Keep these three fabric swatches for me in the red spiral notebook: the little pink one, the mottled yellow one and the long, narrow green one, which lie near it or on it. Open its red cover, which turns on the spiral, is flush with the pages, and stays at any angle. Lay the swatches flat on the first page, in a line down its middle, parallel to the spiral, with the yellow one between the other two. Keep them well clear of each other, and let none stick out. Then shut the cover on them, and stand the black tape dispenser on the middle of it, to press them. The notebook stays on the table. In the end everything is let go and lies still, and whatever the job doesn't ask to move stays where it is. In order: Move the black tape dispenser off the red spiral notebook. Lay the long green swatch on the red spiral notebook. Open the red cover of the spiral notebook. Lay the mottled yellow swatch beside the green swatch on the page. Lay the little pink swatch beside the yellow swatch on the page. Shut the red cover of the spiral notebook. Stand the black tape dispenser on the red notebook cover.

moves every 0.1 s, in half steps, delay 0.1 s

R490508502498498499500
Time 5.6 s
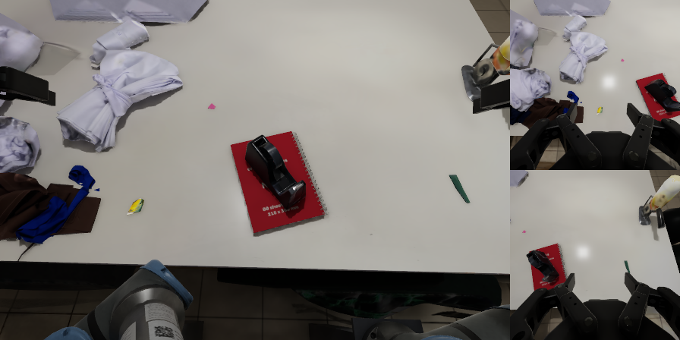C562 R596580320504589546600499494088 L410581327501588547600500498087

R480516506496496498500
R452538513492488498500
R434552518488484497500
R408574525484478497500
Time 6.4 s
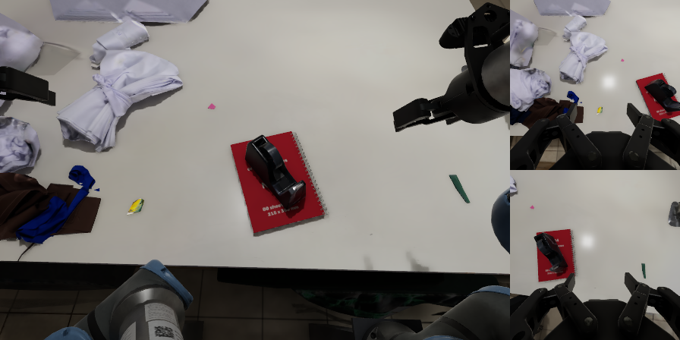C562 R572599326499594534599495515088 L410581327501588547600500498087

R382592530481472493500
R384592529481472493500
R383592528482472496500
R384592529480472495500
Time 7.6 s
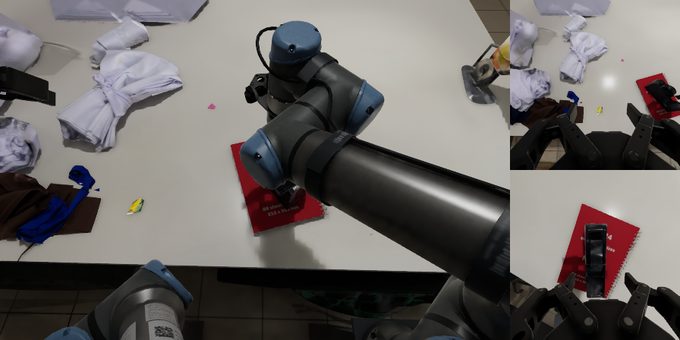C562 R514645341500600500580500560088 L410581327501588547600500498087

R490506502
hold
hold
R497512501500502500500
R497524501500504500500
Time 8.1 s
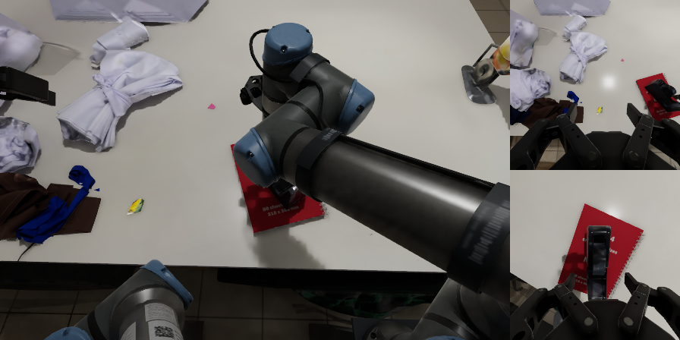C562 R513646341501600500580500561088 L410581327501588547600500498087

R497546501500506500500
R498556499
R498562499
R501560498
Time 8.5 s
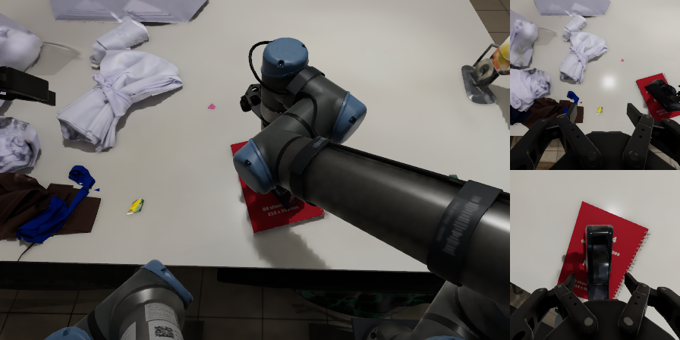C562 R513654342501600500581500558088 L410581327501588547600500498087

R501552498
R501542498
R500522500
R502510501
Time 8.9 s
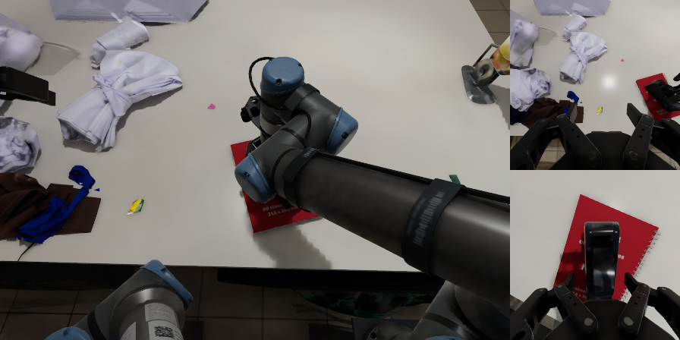C562 R513663341501600500581500558088 L410581327501588547600500498087

R502502501
hold
R500502500500502500460
R500502500500502500460
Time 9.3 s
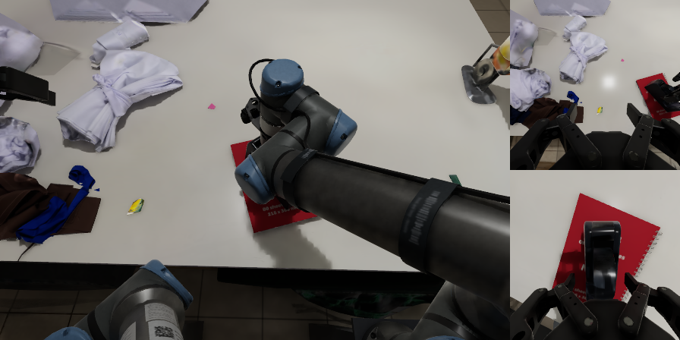C562 R513663341501600500581500558088 L410581327501588547600500498087

R500502500500502500460
R502500501500500500460
R499500497499500502460
R499500497499500502460
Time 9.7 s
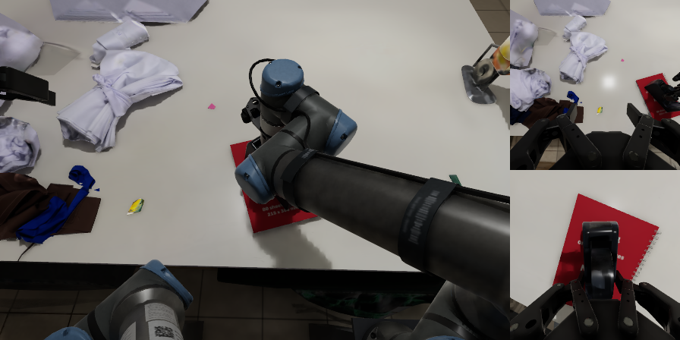C562 R513663342501600500582500558056 L410581327501588547600500498087

R501492498500500500460
R501482498500502500490
R503460499500504500490 L509510500499500497500
R500440504502508501490 L518520500497498496500
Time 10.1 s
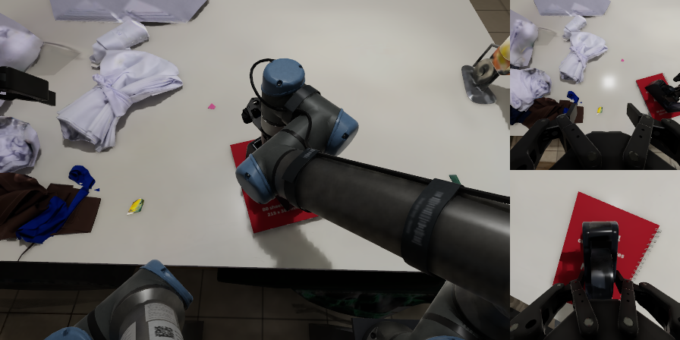C562 R513662341501600499582500557056 L410581327501588547600500498087

R520436514502510501490 L541542502492498489500
R541442521502512501490 L556558502488496488500
R576464536502514501490 L581584503484496482492
R595480543502514501490 L591598503483494479492
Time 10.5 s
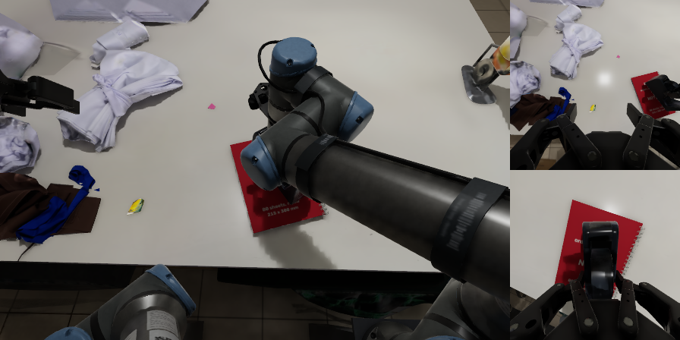C562 R518652343500600499585500552056 L418589327506590542600493500087

R612494549502516501490 L602608504481494475489
R614494549502516501490 L602608504481494475500
R616496550502516501490 L605610503481494475492
R615496552500514500490 L603610502481494475495
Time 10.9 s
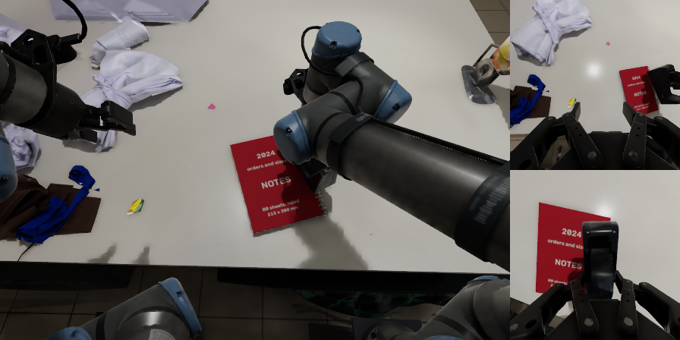C562 R540651352500600500591500542056 L438611328520593531597477506076

R616496550500514500490 L603608502481492475492
R616496550500516500490 L602608504481492475500
R614496549502516501490 L602606504481494475492
R611496550502516501490 L602606504481494475495
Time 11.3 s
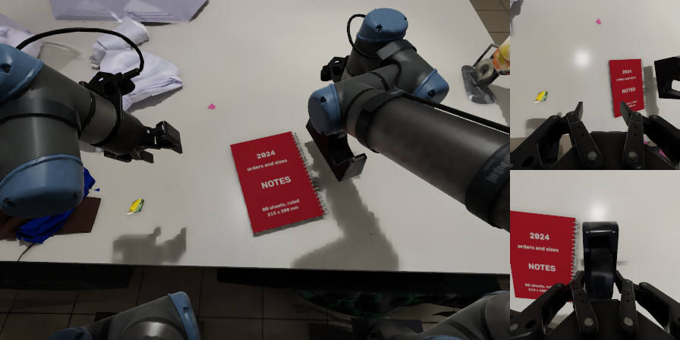C562 R561651361500600499594500533056 L457631329534592520592463515068

R598500544501514498490 L590592503483496479493
R586506538501512498490 L577580501484494482500
R557524525501506498490 L553554501490498489500
R538538518 L538538500493498492500
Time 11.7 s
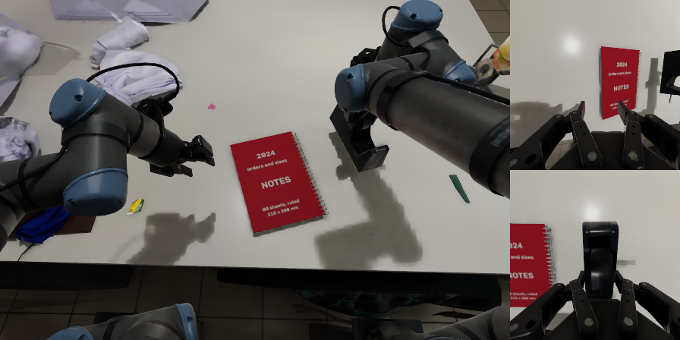C562 R576653367500600499596500527056 L470644329543589513587455521061

R514538509 L517516501
R509530504 L507508499
R501512503
R501504503
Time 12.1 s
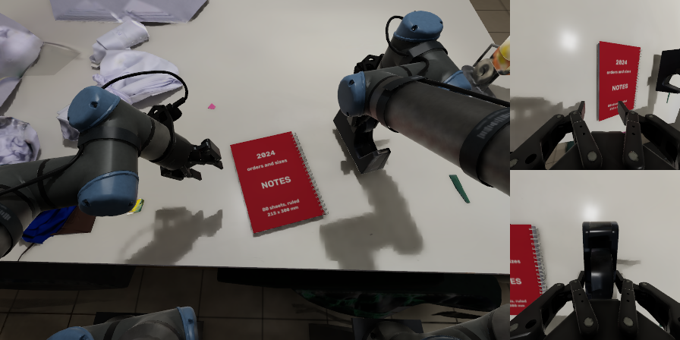C562 R579659369500600500596500526056 L473648329545588511586453522060

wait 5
R500506500
R500514500
R498526499
R499532497
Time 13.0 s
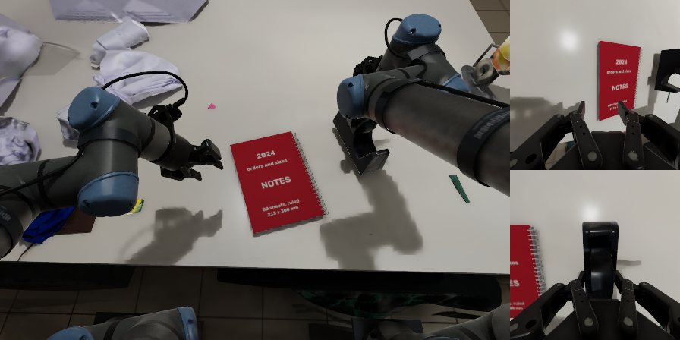C562 R579661369500600500597499526056 L473648329545588512586453522060

R499528497
R499522497
R499516497
R499514497
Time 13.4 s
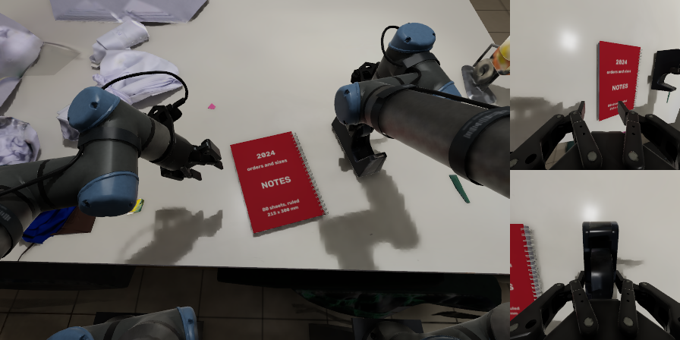C562 R579665369500600500597499526056 L473648329545588512586453522060

R499512497
R499514497
R499510497
R499506497
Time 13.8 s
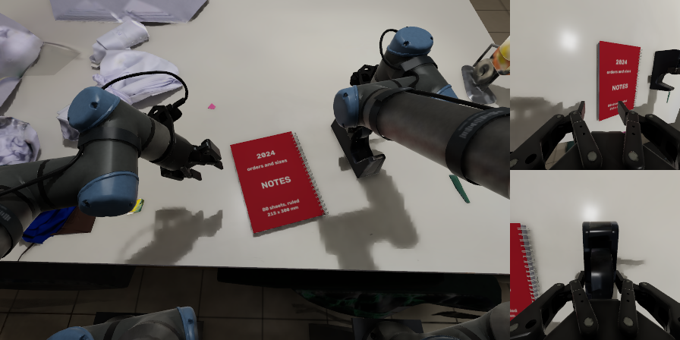C562 R579667369500600500597499526056 L473648329545588512586453522060

hold
hold
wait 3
R500502500499502502532
R500502500499502502532
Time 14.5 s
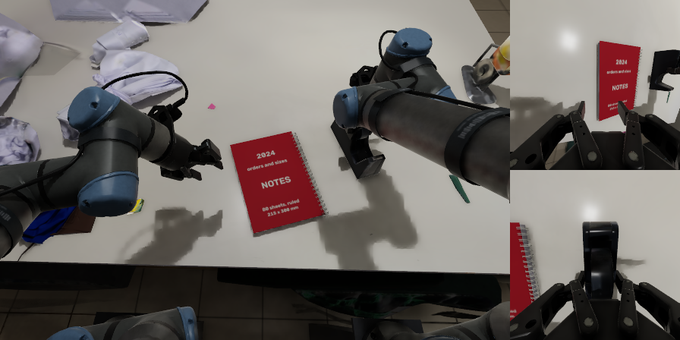C562 R579667369501600500597499526056 L473648329545588512586453522060

R500500500499502502532
R500500500500500500525
R500500500500500500513
hold
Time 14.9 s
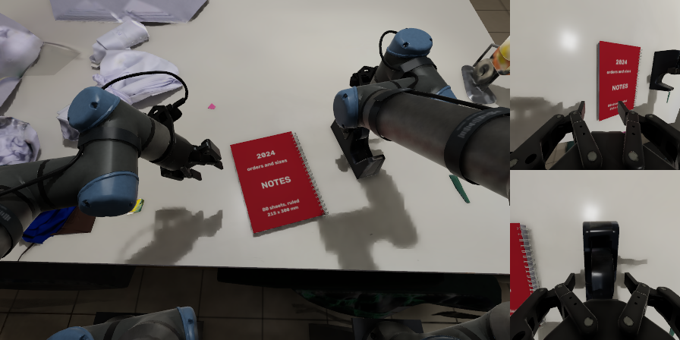C562 R579667369500600500597500526088 L473648329545588512586453522060

hold
R500486500
R500474500
R500438500500502500500
R500414500500504500500
R519396493500508500500
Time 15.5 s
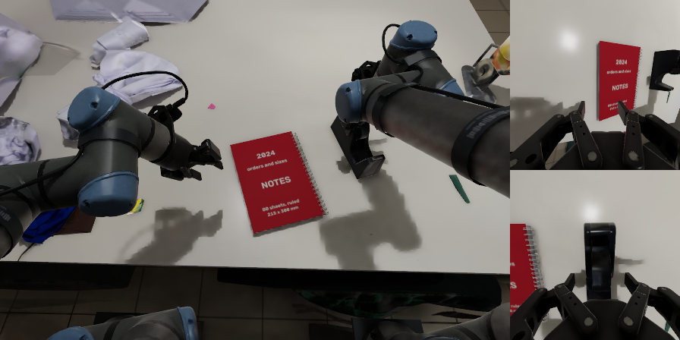C562 R579661368500600499597500525088 L473648329545588512586453522060

R536396484500508500500
R582432462500510500500 L512500503502500496500
R613468447502508501500 L523502507501500494500
R634508428500508500500 L549514514502500486500
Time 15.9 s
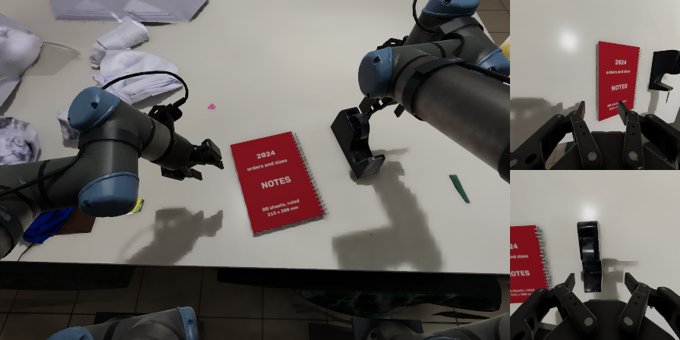C562 R591645363500600499598500519088 L475648330547587512585451522060

R626518425500508500500 L567526518505500480500
R614538414500508500486 L573562519507500472500
R605552410502508501486 L566590516508500469500
R596562404500508500476 L546602511505500471500
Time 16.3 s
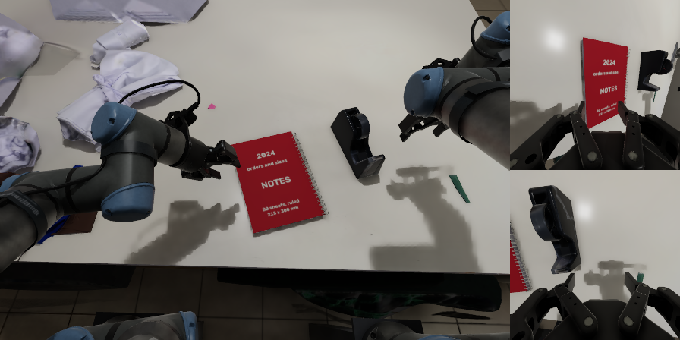C562 R613651348500600500599500514075 L487657333560578515576438519060

R592564404500508500489 L531590510505500476500
R580558416500508500483 L519568507502500486500
R569550429501506498492 L515552505502498492500
R547534452500504500491 L512536503
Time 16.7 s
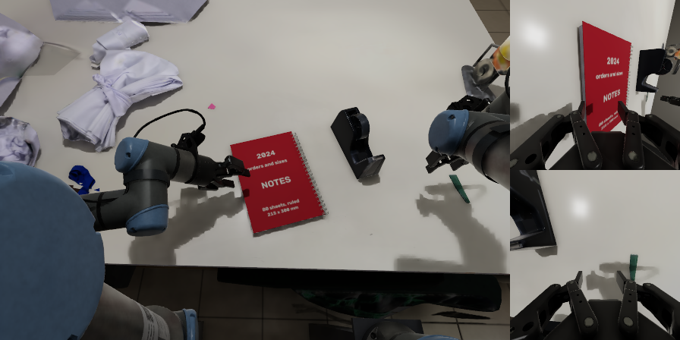C562 R627661334500600500599500510061 L492670334568571517569430517060

R532524464 L510532502
R514510484 L506518501
R505506494 L503508499
hold
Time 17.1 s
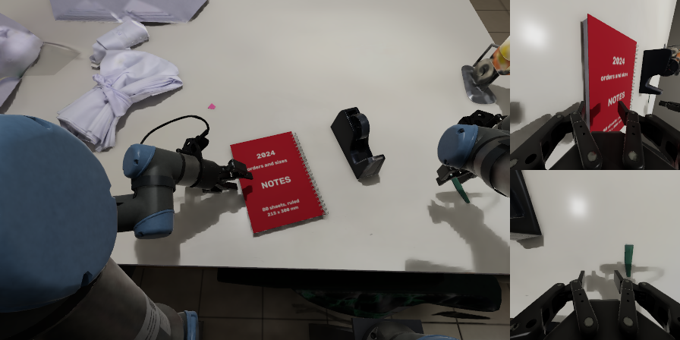C562 R632665328500600500600500509055 L493675335569570518568429518060

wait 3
R511504501
R523508502
R552516507498498499500
R572522512496496498500
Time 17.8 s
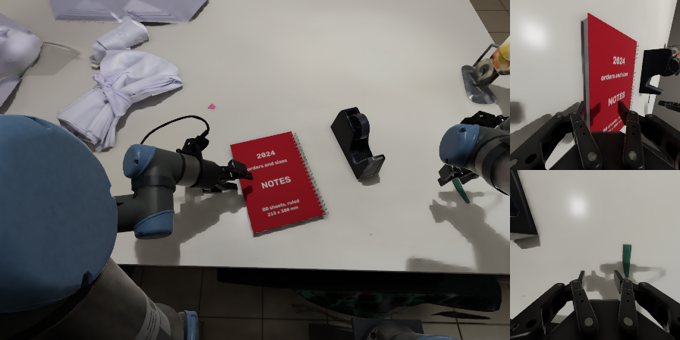C562 R635666328500600500600500509055 L493675335569571518568429518060

R591540514496494500500
R592554515496494500500
R566562509
R537560506
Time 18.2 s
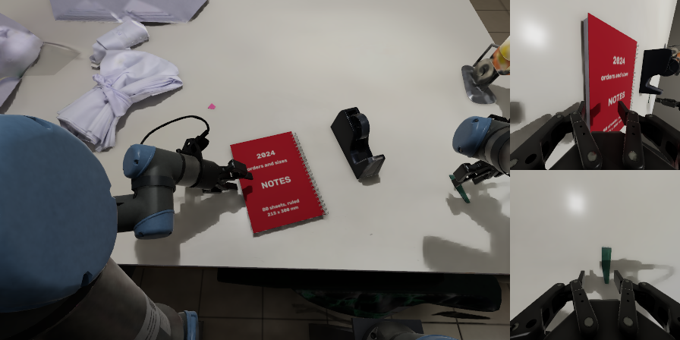C562 R652675331500600497599500513055 L493675335569571518568429518060

R511544501
R505532498
R499514497
R501506498
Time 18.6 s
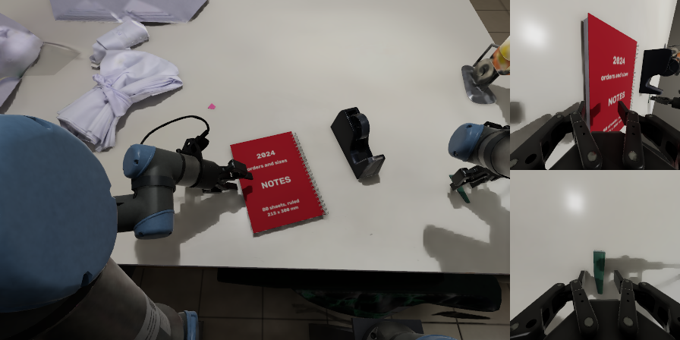C562 R653681332500600497599500513055 L493675335569571518568429518060

hold
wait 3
R500506500503502499500
R499510502506502501500
R499510502506502501500
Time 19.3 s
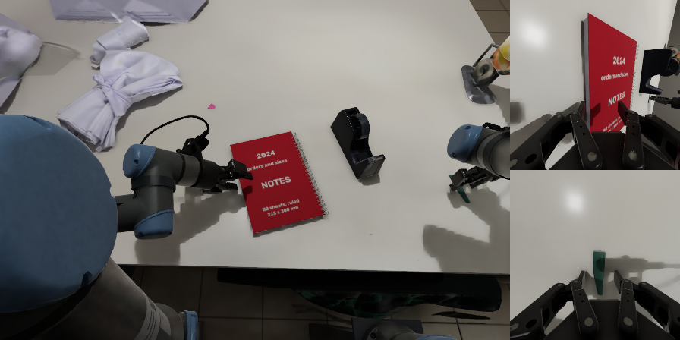C562 R653682332501600498599500512055 L493675335569571518568429518060

R497504501
hold
hold
hold
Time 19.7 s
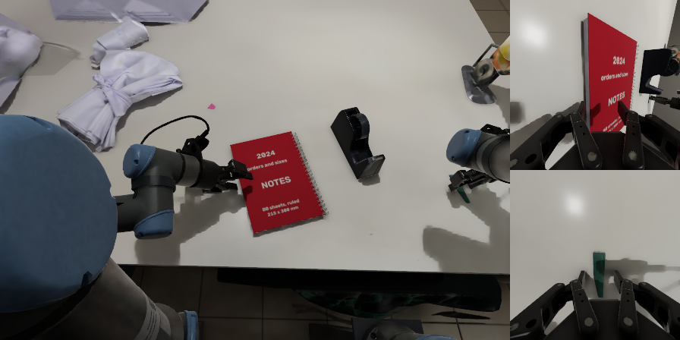C562 R653683332500600500599500512055 L493675335569571518568429518060

hold
R499500502500500500460
R499500502500500500460
R499500502500500500460
R500500500500500500461
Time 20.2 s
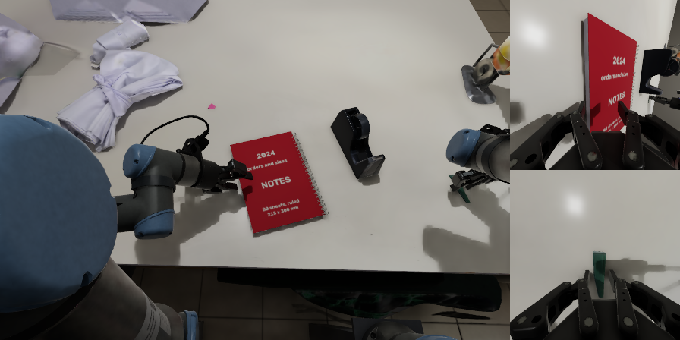C562 R653683332500600500599500512031 L493675335569571518568429518060

R501498498499500502477
R500498500500500500483
R502498501500500500483
R502500501500500500483
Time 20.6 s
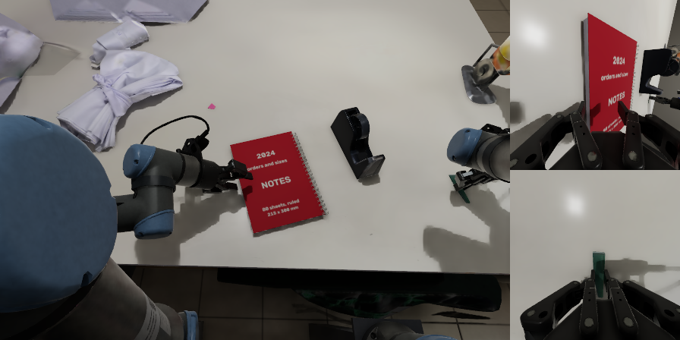C562 R653682332500600500599500512018 L493675335569571518568429518060

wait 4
R501486498 L505504503
R500474500 L510506502
R492440503501498498490 L514504504
R486418507501496498490 L513502502
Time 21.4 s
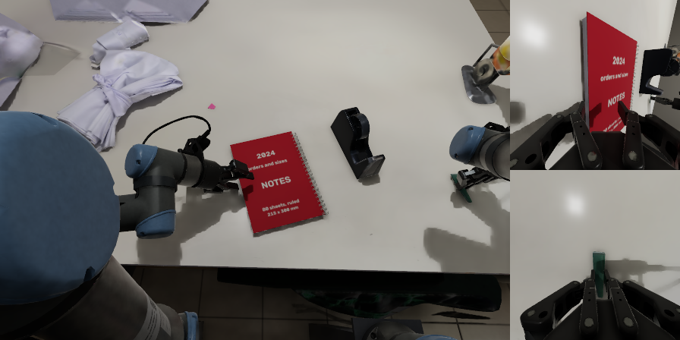C562 R653679332499600499599501512018 L494675335569571518568429518060

R457392517501494498490 L510496502
R435386525500492500490 L506494501
R412382531500492500490 L505492503
R410384531502492501490 L505490503
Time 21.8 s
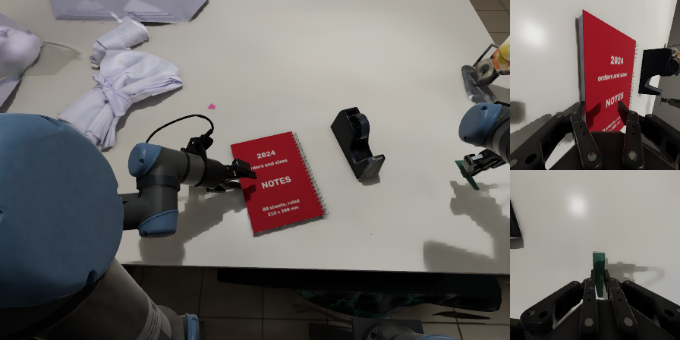C562 R645661334500600499599500516018 L496675335569571518568429518061

R407386533502492501490 L506490501
R407384533502492501490 L504490500
R407386533500492500490 L504492500
R408386531501492498490 L504490502
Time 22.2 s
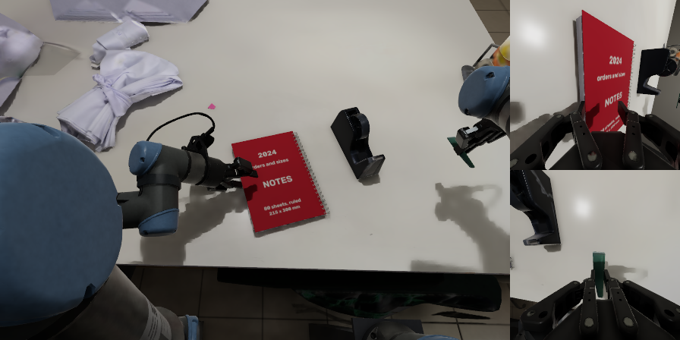C562 R628640340500600499598500520018 L497673336569571518568429518061

R419402526501494498490 L496492500
R432414523502494501490 L490496498
R453442515 L490506498
R465458512 L496514498
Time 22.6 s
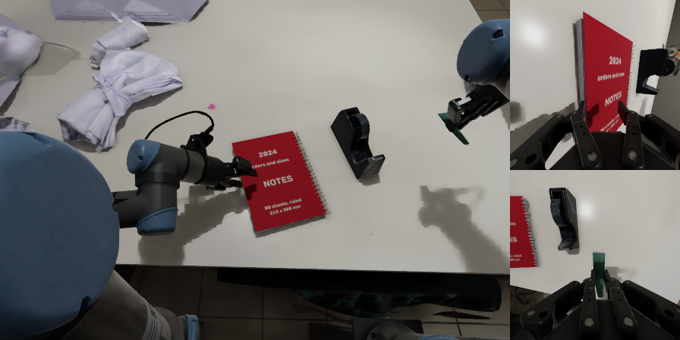C562 R614623345500600500597500524018 L496672336569571518568429518061

R485482504 L500512500
R492490503 L500506500
hold
hold
